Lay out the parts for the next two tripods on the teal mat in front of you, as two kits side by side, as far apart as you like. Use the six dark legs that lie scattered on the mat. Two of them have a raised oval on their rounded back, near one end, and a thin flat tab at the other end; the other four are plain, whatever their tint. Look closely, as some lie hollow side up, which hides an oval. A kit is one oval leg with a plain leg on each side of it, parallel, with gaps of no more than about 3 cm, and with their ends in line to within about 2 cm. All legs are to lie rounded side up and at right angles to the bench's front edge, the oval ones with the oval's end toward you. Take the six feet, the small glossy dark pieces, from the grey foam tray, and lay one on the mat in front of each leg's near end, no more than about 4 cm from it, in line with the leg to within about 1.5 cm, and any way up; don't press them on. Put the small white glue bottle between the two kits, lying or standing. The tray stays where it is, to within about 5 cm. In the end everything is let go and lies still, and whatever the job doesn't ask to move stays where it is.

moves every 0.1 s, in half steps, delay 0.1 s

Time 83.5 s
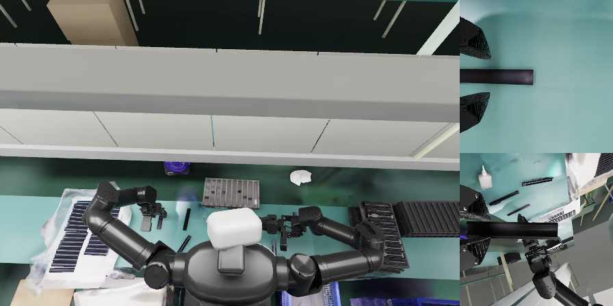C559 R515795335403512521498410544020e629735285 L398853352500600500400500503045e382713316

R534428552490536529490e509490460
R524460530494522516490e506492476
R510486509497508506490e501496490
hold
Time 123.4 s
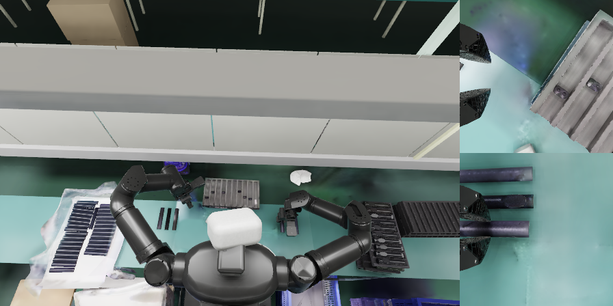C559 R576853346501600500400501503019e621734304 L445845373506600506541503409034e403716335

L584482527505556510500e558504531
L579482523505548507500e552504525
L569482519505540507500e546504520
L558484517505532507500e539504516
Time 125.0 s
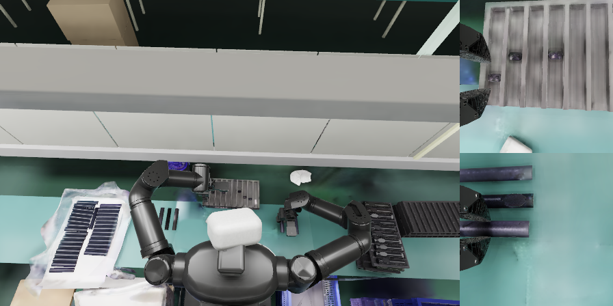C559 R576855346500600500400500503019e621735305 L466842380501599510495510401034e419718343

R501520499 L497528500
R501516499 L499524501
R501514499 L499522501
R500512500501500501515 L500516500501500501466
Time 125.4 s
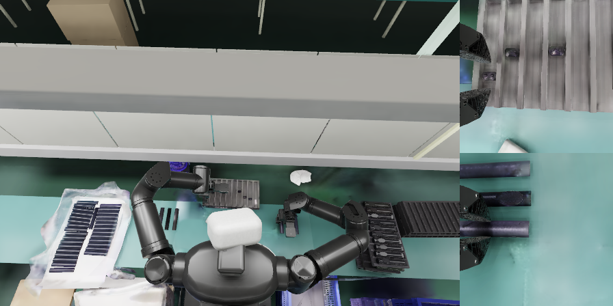C559 R576858346500600500400500503019e620736306 L466847380501599510495510401034e420721343

R501512501501500501515 L499514501501500501466
R503508500500500500513 L499508499500498500475
R503502500499500499506 L497504500500498500490
R500488500 L497492500500498500490
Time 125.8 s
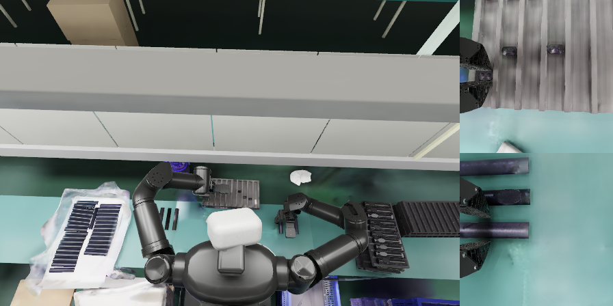C559 R576860346500600500400500504032e620736306 L466848380501599511495511401012e420722343

R501476501 L497480500500500500490
R500468503 L499470501
R499466504 L497468503
R499468504 L499470501
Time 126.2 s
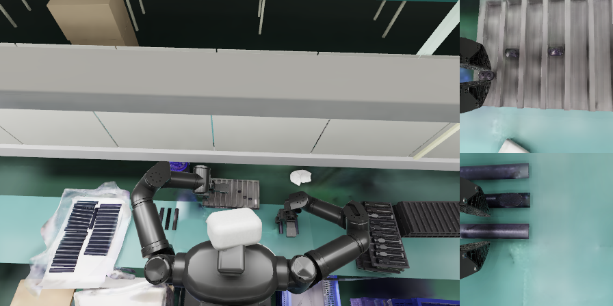C559 R576855345500600499400500504033e621735305 L466843380501599511494511401012e419719343

R499480504 L499482501
R499490504 L500494500
R499496501
R500496503
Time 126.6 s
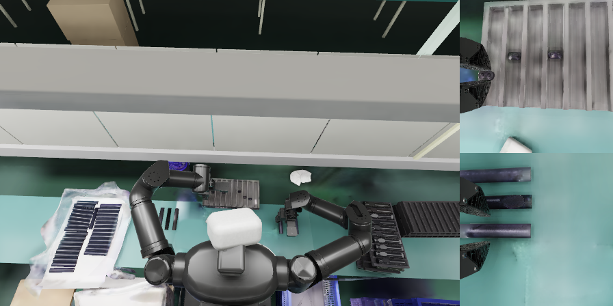C559 R576853346500600499400500504033e622734304 L466841380501599511495511401012e419718343

hold
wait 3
L484502497499498501490e491500498
L441510488500498506490e468500488
L389520471499500510490e436500475
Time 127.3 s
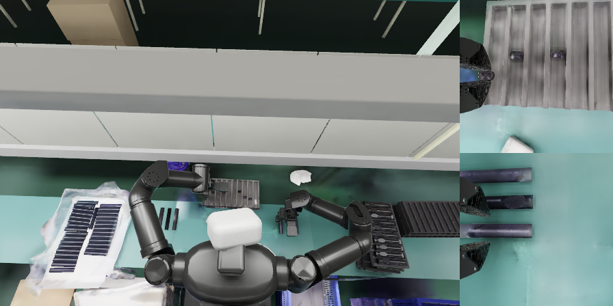C559 R576852346500600500400500503033e622734304 L462842380500599511495511401012e414718341

L347530443496500513490e408502458
L334534413492498512490e390506440
L342536380489496509490e384510423
L370534357489496503490e389514408
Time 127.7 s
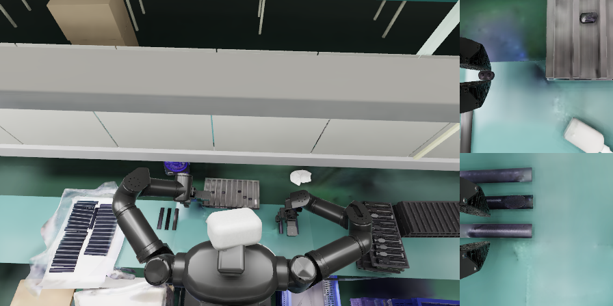C559 R576852346500600500400500503033e622734304 L431848365491599508494507400012e396719330

L409532346488498495490e397516400
L449526350490498491490e414518399
L483518366489496488490e433520407
L503510398494496489490e453518426
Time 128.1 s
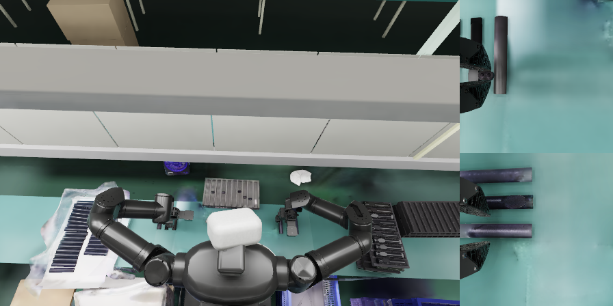C559 R576852346500600500400500503033e622734304 L419853336496600501496501400012e380722313

L508504440497498492490e473510452
L506500476e489502479
hold
hold
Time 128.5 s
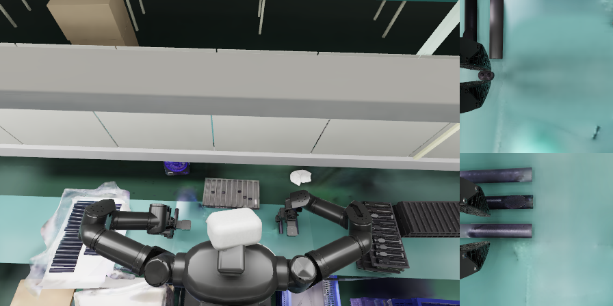C559 R576852346500600500400500503033e622734304 L420854329500600500497500400012e375724305

hold
hold
R499500507503500500500e499500501
R494500527507502498500e496504507
R489500552511506497500e488508516
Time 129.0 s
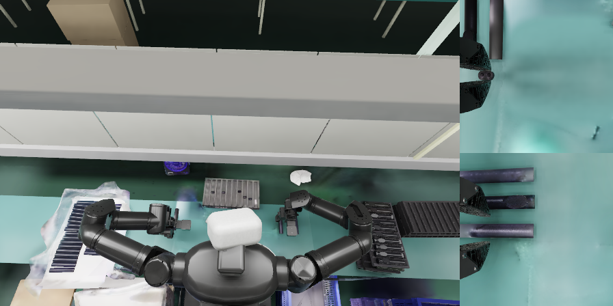C559 R576852348501600502400501504033e621734305 L420853329500600500497500400012e375724305

R482498580517510493500e480514528
R474494601522516493500e475518534
R464488615525520496500e468522539
R456482621525524496500e461526543
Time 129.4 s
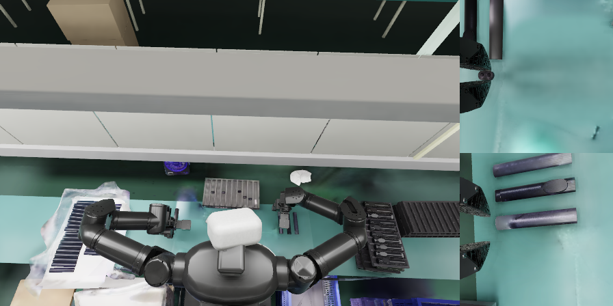C559 R572851365506599515401504513033e617737310 L420853329500600500497500400012e375724305

R448476628527528497500e453532547
R437470624527532500500e447536547
R433468614526538504500e443540543
R428466599523544507500e437544540
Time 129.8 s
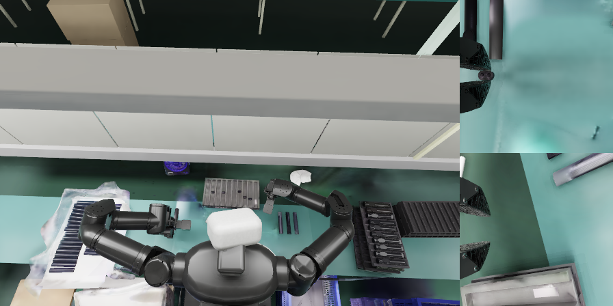C559 R560843395514593534408499539033e606744319 L420853329500600500497500400012e375724305

R428468580518548510500e433546536
R424472561512550516500e428546532
R427480539507552519500e428546527
R429488517500554521500e426548520
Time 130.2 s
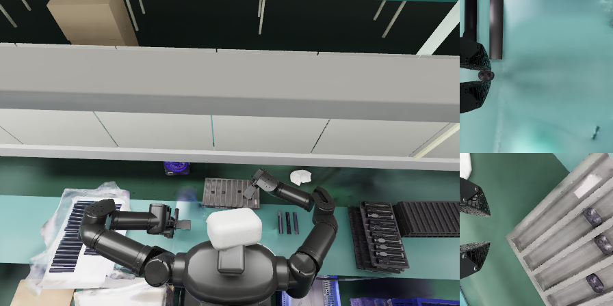C559 R547836409519591538429486569033e593752326 L420853329500600500497500400012e375724305

R429498495493554523500e426548514
R428506479489554525500e425544508
R430512464486552525500e429540504
R429516453480550525500e433536499
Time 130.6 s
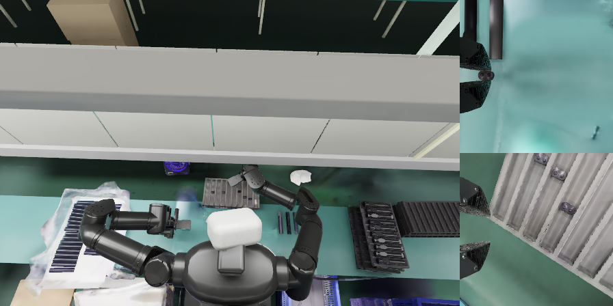C559 R533836406516596525464482592033e578761329 L420853329500600500497500400012e375724305

R432518447479546524500e438532498
R435518447480540522500e446528495
R442516448480532520500e456524493
R451514453483526517500e463518494
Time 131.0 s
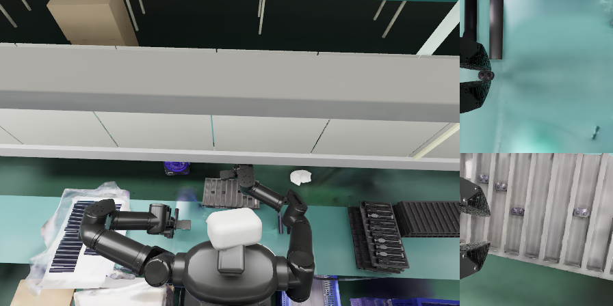C559 R520838395505600507495493600033e568766328 L420853329500600500497500400012e375724305

R464510465487520512500e473512494
R477508477491512508500e481508497
R491506489495506503500e491504498
R497504495
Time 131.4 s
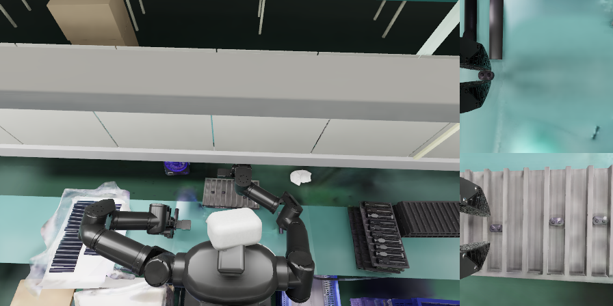C559 R515839391500600500505500600033e564768327 L420853329500600500497500400012e375724305

R500504497
hold
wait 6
R497512500 L500510500
R497522500 L499518499
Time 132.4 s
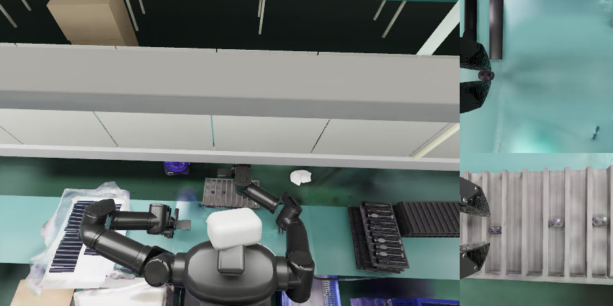C559 R515840391500600500505500600033e563768327 L420854329500600500496500400012e375725306

R499526499 L497522497
R499524501e499494504 L499520499
R499522501e500490508 L500518500
R503516505 L499516501
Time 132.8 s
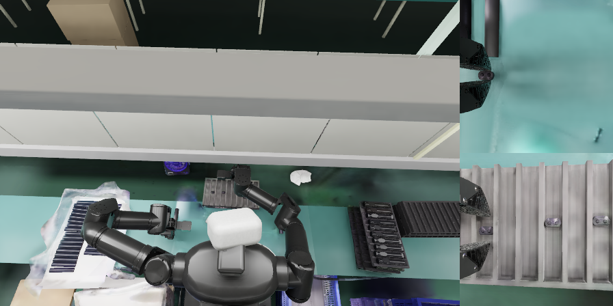C559 R514846391499600499505501600033e562769327 L420858328500600500496500400012e376726308

R506514503501500499466 L499514501500500500515
R500510500501500499466 L499512501500498500515
R500506497500500500475 L499506501500498500513
R500502500500500500489 L499502501500500500506
